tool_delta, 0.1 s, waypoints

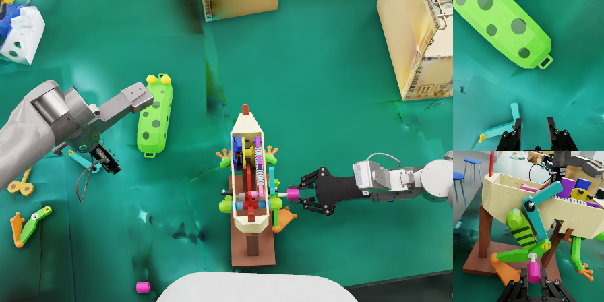R 76 928 408, -97 25 2, -4 -23 97, 17. L -300 956 506, 4 98 17, 64 11 -76, 35. Camera 1010, -5 88 48, 100 6 0

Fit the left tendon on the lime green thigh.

R500500499500499500483 L492470510502483489501
